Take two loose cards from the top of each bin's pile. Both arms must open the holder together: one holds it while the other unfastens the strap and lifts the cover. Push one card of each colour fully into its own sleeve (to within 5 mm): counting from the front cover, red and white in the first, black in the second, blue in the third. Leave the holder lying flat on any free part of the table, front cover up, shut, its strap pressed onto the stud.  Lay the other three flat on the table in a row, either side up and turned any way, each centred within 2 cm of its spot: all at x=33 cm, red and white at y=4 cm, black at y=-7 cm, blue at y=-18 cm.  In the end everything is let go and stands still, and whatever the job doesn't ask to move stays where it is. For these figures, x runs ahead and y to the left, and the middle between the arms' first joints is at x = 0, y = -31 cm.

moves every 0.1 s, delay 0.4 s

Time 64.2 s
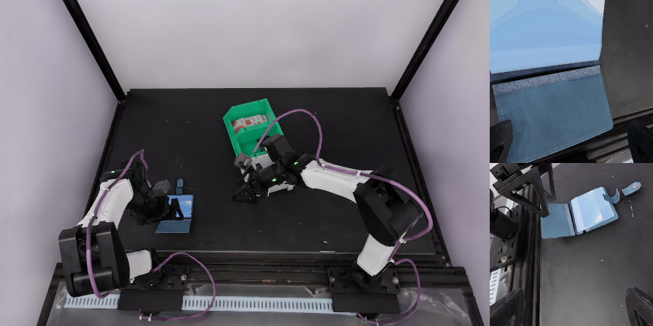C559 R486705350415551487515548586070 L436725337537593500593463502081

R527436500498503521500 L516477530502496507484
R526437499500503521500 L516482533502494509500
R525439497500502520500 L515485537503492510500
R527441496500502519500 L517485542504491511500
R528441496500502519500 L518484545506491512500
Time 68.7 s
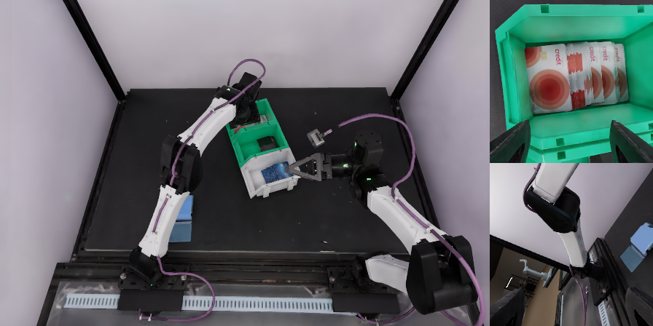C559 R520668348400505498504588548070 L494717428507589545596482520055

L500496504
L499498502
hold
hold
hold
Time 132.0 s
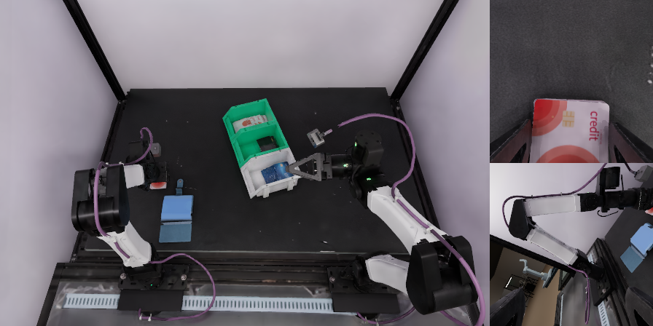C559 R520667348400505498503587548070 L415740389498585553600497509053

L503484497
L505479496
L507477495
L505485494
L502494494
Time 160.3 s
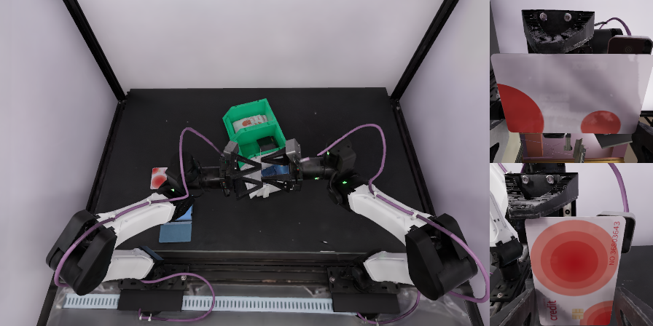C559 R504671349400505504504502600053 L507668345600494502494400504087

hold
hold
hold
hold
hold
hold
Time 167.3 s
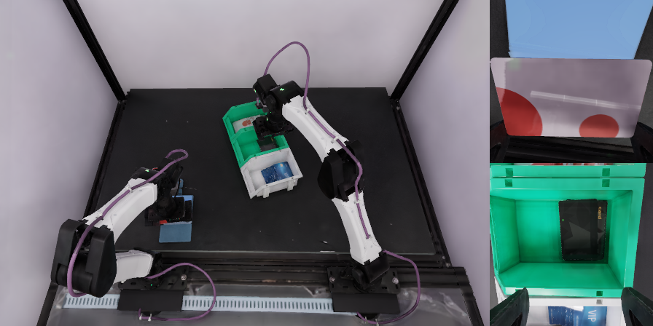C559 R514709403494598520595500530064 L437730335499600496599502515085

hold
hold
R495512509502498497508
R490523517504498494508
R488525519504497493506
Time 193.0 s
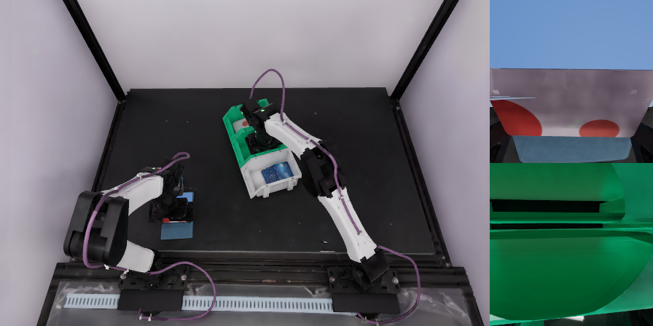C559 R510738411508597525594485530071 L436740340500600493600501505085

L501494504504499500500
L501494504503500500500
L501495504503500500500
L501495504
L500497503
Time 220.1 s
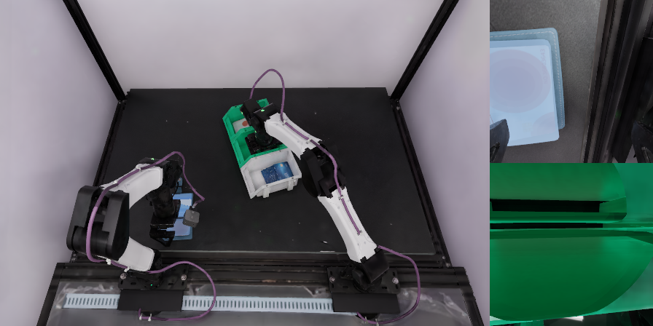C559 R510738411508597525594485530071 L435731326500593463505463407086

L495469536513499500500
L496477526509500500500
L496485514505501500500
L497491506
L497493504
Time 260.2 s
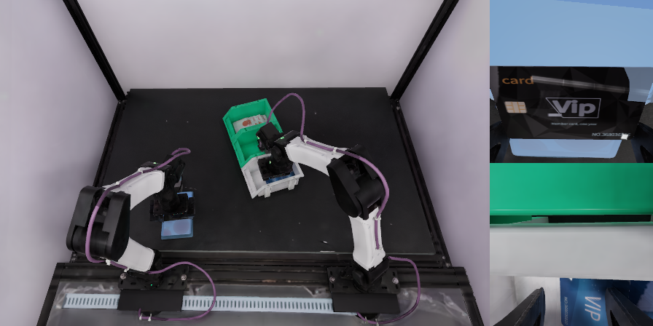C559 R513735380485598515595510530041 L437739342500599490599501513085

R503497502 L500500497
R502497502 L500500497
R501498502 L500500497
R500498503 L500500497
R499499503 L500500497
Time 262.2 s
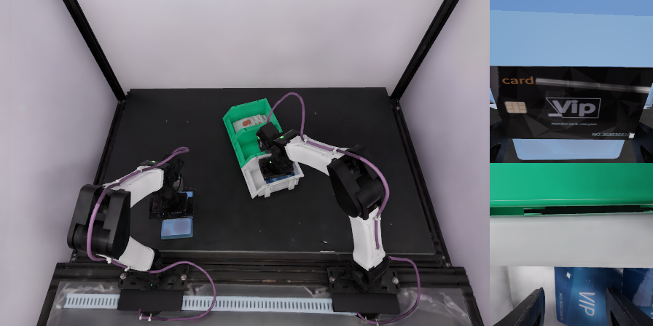C559 R514734379487598515595508530041 L437739342501599490600500509085

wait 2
R499499500 L499500503
R499499500 L499500506
R499498500500500500506 L498500510
R499498500500500500506 L498500513
L498500513
R500499499 L499499511
L499499509
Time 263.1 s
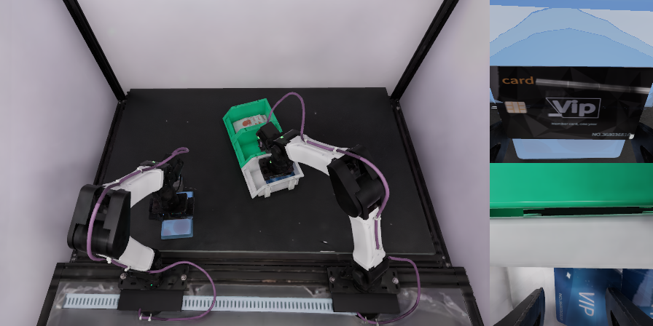C559 R514734380487598515595508530042 L437739342501599489600500509085

R500499499500500500507 L500498507
R500499499500500500507 L500496505
L500496502
R501500498 L500496499
R501500498 L500497500
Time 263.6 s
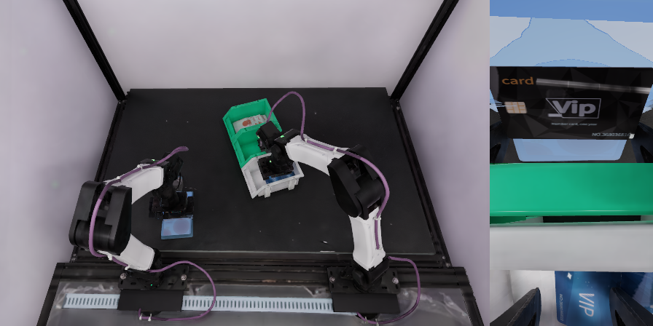C559 R514734380487598515595508530048 L437739343501599488600500509085

R501500498 L500497500
R501500498
R501500498
R501500498
R501500498
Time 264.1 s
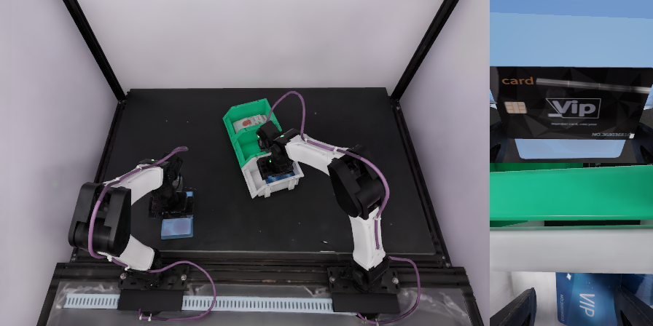C559 R514733380487598516595508530053 L436739343501599488600500509085

hold
hold
hold
hold
hold
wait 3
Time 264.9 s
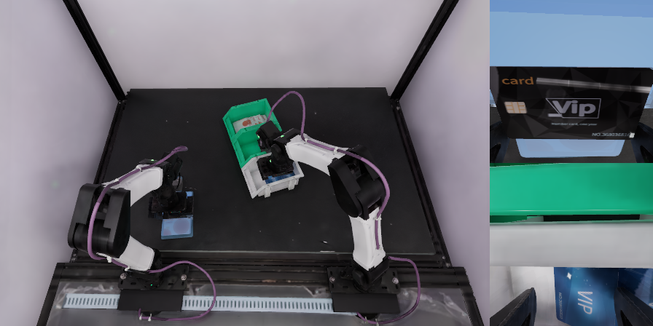C559 R514733380487598515595508530054 L436738343501599489600500509085

hold
L500500501500500500514
hold
hold
hold
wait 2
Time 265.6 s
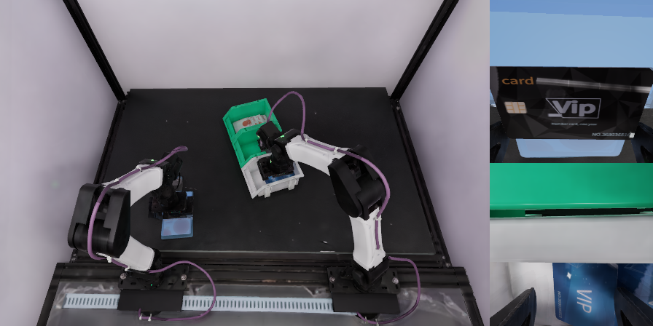C559 R514733380487598515595508530054 L436738343501599489600500509086

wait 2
L500496501
L500492501
L500489504501500500500
L500485508503500500500
R501500501500500500468 L500484520507501500500
R502500501500500499468 L499485526509501501500
R502500501500499498480 L499487528509502501500
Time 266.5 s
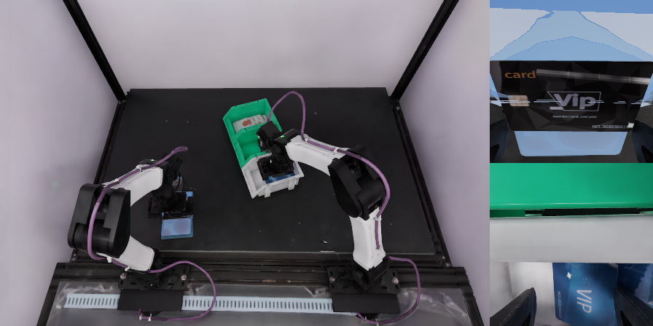C559 R514733380487598515595508530054 L436738342501599488600500509086

R503500502 L498489527509502502500
R503500502 L498491526508502501500
R503500501 L498494522507502501500
R505500502501499497500 L498496518506524500500
R507499503501499496500 L498497515505547500500
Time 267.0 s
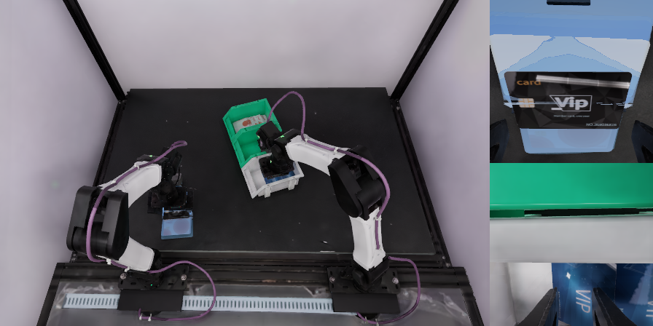C559 R514734380488598515595507530022 L437734347501600493600499509086

R509499503501498495500 L498497513504566500500
R510499503501498495500 L498497513504576499500
R508501502501498495500 L498497513504581499500
R507502501500499496500 L499497513504584499500
R505503500 L499497513504585499500
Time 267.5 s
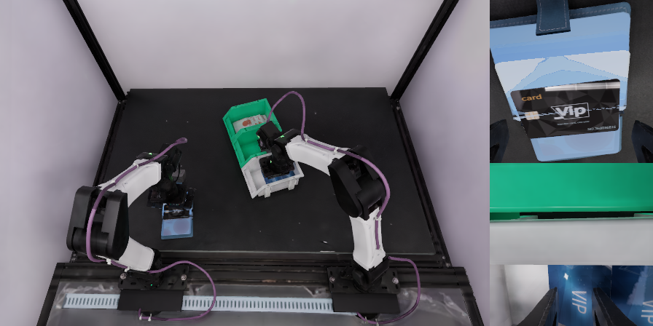C559 R515734380489598516595505530022 L437733349501600496599499487086

R504505500 L499497513504585498500
R504505500 L500497512503563499500
R504505499 L500497512503541499500
R504505499 L500497512503522499500
R504505499 L500497512503512499500
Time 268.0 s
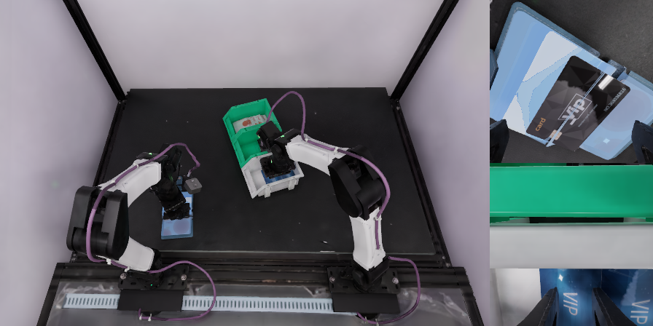C559 R516734381492598518595502531022 L436733349501600496550496413086

R504505499 L500497512503507499500
R504505499 L500497511503504499500
R503504499 L499498510503502499500
R503505499 L499500506
R502504499 L500501502
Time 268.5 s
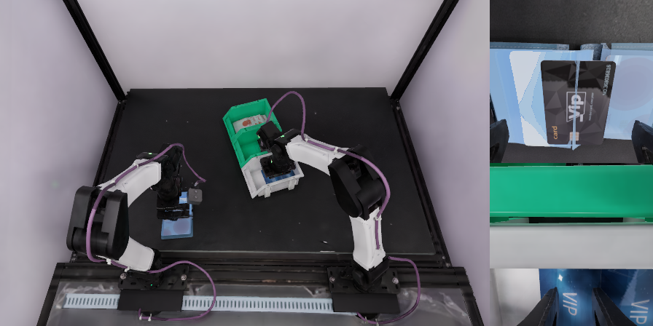C559 R516734381492598518595502531022 L436733349500600496509496401086

R502504499
R501504498
R501504498
R501504499
R500503499
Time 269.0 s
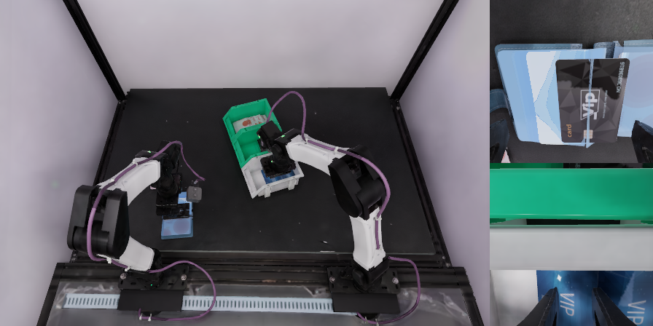C559 R517734381493598518595501532022 L436732351501600499506499400086

R500503499
hold
hold
hold
hold
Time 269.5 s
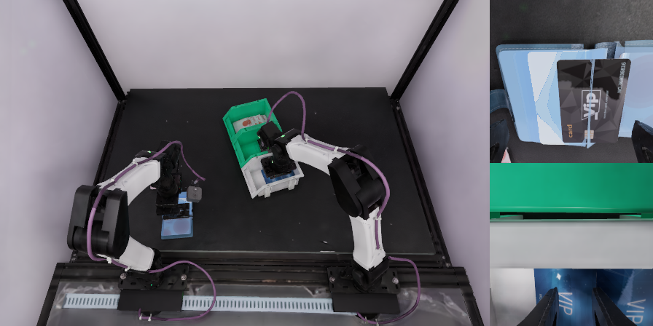C559 R517734381493598517595501532022 L436732351501600499506499400086

R499497501501500500537
R498494501501500499537
R497494502505500494524
R494495503508500489500
R492495506512501486500
R488496505513501484500
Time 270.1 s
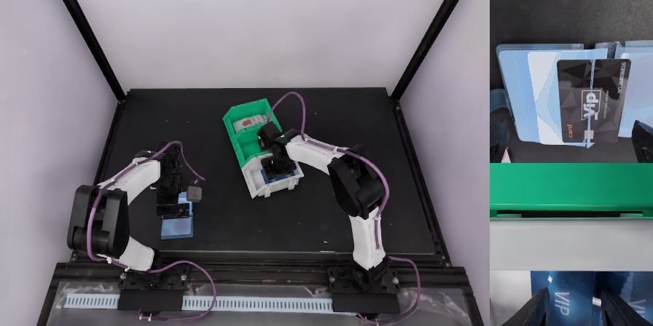C559 R517735381494598517595501532047 L436732351501600499506499400086

R489496505514501484500
R493495507515502483500
R495494508514503484500 L500504499
R496493508513503486500 L499507499
R496492508512503489500 L499510498
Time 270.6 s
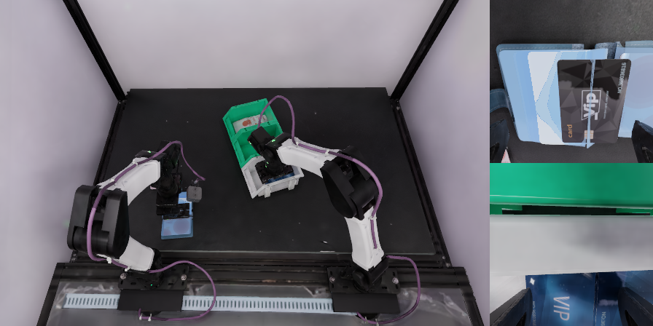C559 R516736381508597525593484533059 L436732351501600499506499400086

R498493506510503493500 L498512497
R498494505508503496500 L498515495
R497496505506502498500 L498515495
R497498504504502499500 L498513496
R496498502503502499500 L498510496
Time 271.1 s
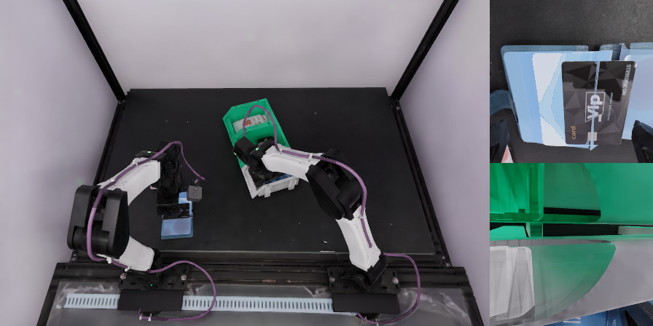C559 R515737382524590536588465531059 L436733352501600500506500400086

R496498502503501500500 L498507497
R496498501503501500500 L498506496
R497498501 L497506495
R497498500 L497506495
R497498500 L498505495
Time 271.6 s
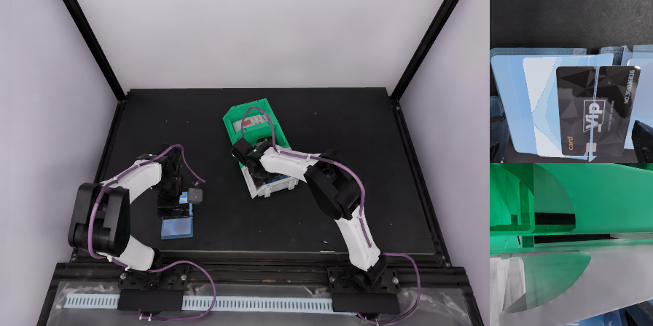C559 R515737383527588538588461528059 L436736352501600500506500400086

R497498501 L499503498
R498498501
R499499501
R499499502
R499499501
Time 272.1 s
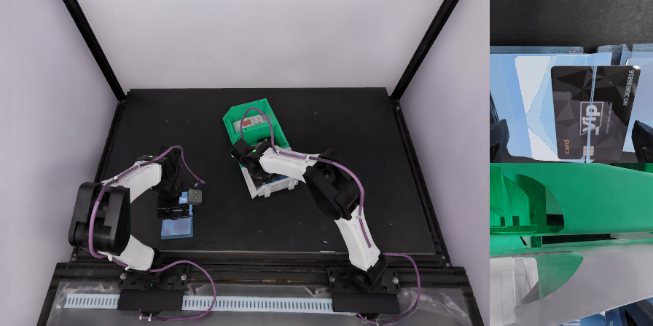C559 R515736383527588539588460528059 L435737351501600499507499400086

R499499501
R499499501
hold
hold
R499500500 L500502500
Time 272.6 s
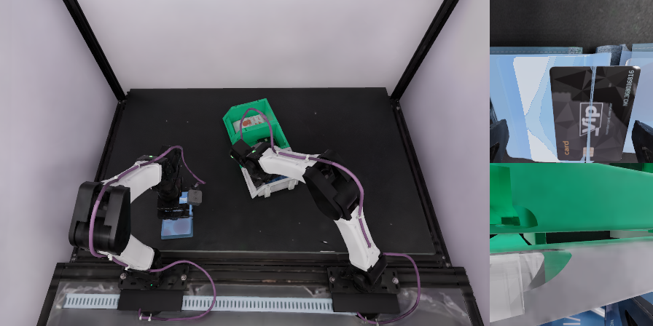C559 R515736383528587540588460527059 L435737351501600499507499400086

R499502500 L500504500
R500503500 L500505500
R499504500 L499506499
R500504499 L500505500
R501504499 L500503500
R501504498
R501504498
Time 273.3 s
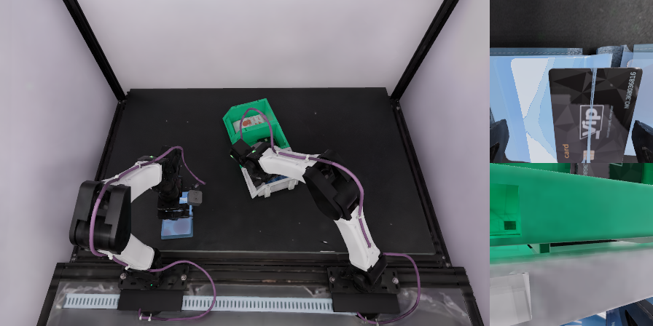C559 R514736383527587541588460526059 L435738351501600498506498400086

R502504498
R501504498
R501503498
R501503498
R501502498
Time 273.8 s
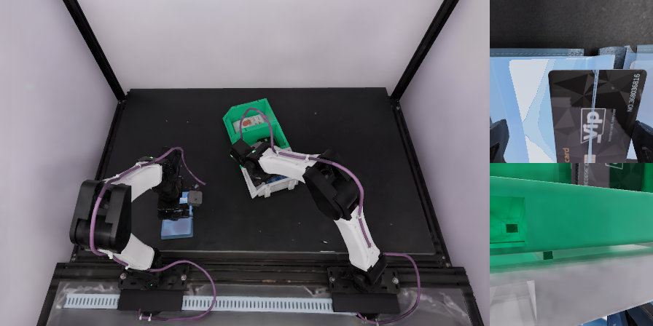C559 R514736384527587541588461526059 L435739351501600499506499400086

R501502498
R501502498
R501502498
R501502499
R501502498
R501502499
R501502499
R501501499
R501502499
R501502499 L500499501500500500493
R501502499 L500499503500500500493
R501502499 L500499504500500500486
R501502499 L499499506500500500491
R501501499 L499498507500500500486
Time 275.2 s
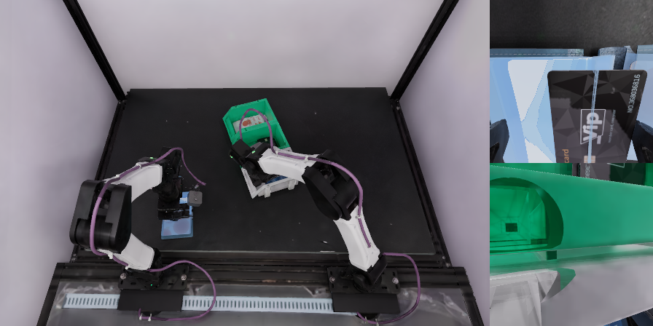C559 R514737384527587541588460526059 L435739351501600499506499400086

R501501499 L499498507499500500491
R501500499499500500506 L499497507499500500485
R501500499499500500506 L499497505499500501490
L499497504499500501494
R499501498 L499498501
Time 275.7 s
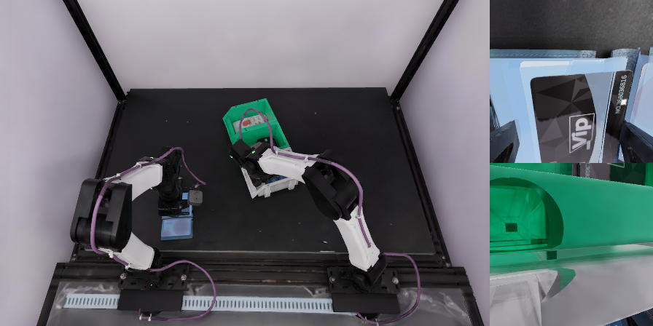C559 R514737384527587541588460526059 L435740352501600500507500400067

R499502498 L499498500
R499502498 L499498500
R499502498 L499498500
R499502498 L499498500
R499501498 L499498500
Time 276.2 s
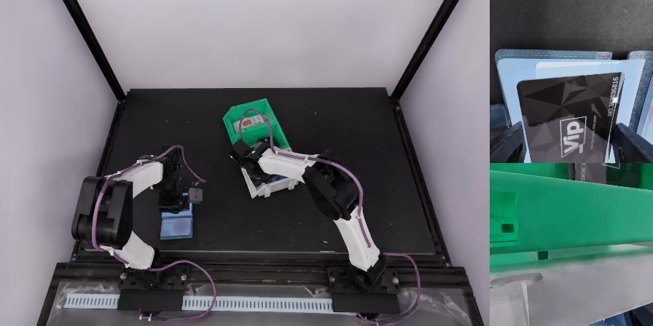C559 R514736384528586542587459526064 L435739354501600500507500400058

R499502498
R499502498
R499501498
R499502498
R499502498
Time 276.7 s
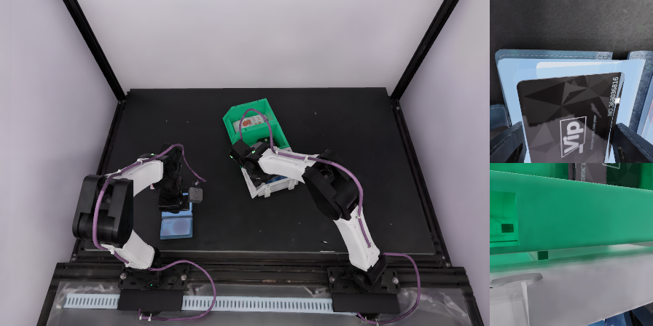C559 R514736384528586542587459526064 L435739354501600499507499400058

R499502498
R499502498
R499501498
R499502498
R499502498
R499502498
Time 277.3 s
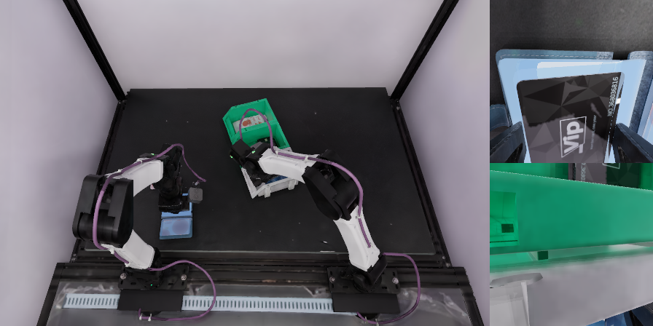C559 R514736384528586542587459526064 L435739353501600498507498400058

R499501498 L500498499502501500500
R499501498 L500497496503501500500
R499502498 L501498493504501500500
R499502498 L501498489505501500500
R499502498 L501500486500501500505
R499502498 L501501487496501499505
R499501498 L502500489491501499511
R499501498 L503499489487501498507
R499501498 L504498492488501498505
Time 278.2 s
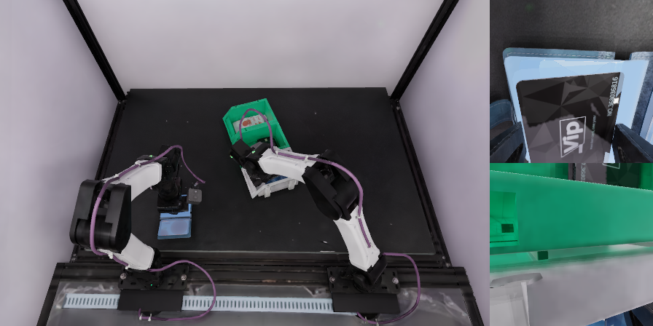C559 R514736384528586542587459526064 L435738352500600500507500400057

R499500498498500501505 L505496493486500497500
R499500498498500501505 L505495492484500496500
R499500498 L506495493482500496500
R498500498 L505496492482499496500
R498501497497500502500 L504497491487499496500
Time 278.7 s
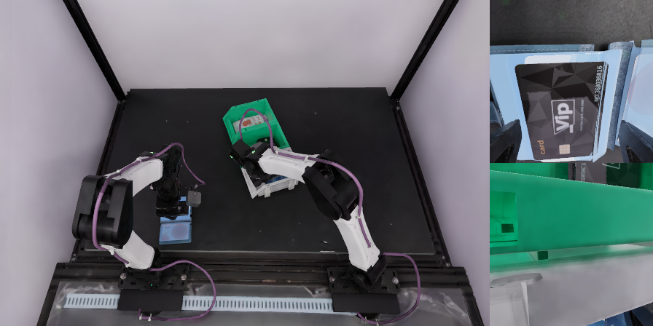C559 R514736384528586542587459526065 L434737348499599489506489401068

R497501497497500502500 L504497491491499496500
R497501497497500502500 L504498491494499496500
R497501497497500502500 L504499493496499496500
R498501497497500502500 L504500496497499496500
R498501497497500502500 L504501498499499496500
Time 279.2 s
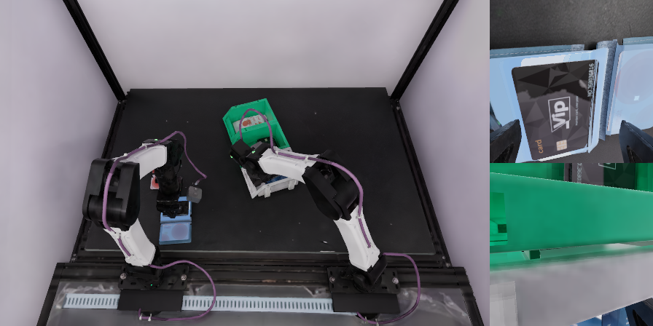C559 R515736384529586542587458526068 L435736347499596472505472404068

R497501497497500502500 L504501499499499497500
R498501497497500502500 L503501500
R498501497497500502500 L502501500
R498501497497500502500
R498501497497500502500
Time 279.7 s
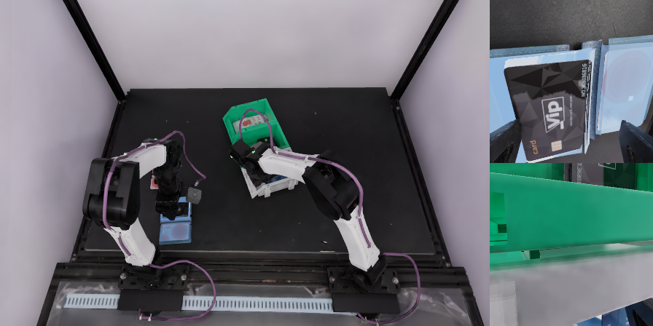C559 R515736384529586542587458526068 L435735345500595468505468405068

R498501497497500502500
R497501497498500502500 L499499501
R498501497498500502500 L497496501500499500500
R498500497497500502500 L497497505502499500500
R497500497497500502500 L496497508
R497500497497500502500 L497498511504499501500
R497500497497500502500 L498498511504500501500
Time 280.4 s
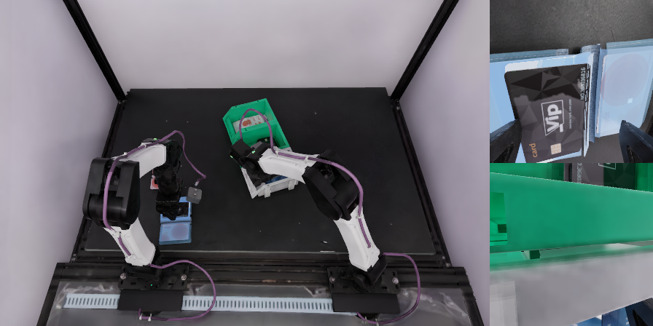C559 R515736384529586542587458526068 L435735345502595468505468406068

R498500497497500502505 L498501508504500501500
R497499497497500502505 L498503507504500501500
R497499497498500502500 L498505506504500501500
R496500497497500502500 L498507506505500501500
R496500497497500502500 L498506504504500501500
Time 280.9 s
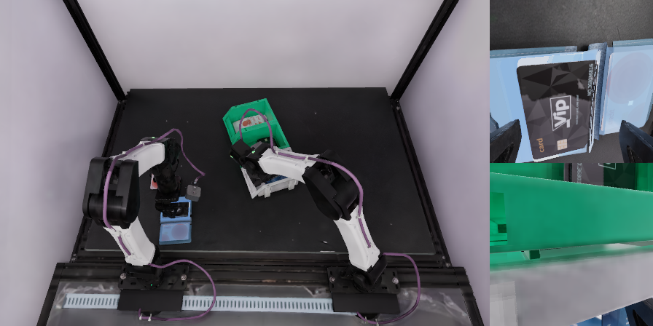C559 R515736384529586542587458525069 L435734347503595469506469405069

R496500497497500503500 L498506502503500502500
R496500497497500503500 L497505500
R496500497497500502500 L497504499
R496500497497500502500 L497504498
R496500497497500503500 L497504498
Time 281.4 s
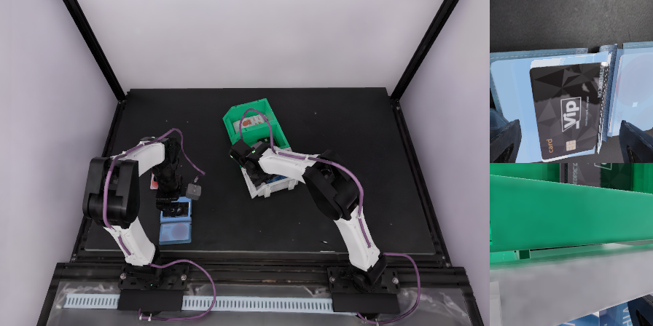C559 R515736384530585543587457525072 L435735349504596472506471404069

R496500497497500503500 L497504498
R496500497497500502500 L497502500
R496500497497500502500 L497500501
R496500497497500502500 L497500501
R496500497497500503500 L498500501
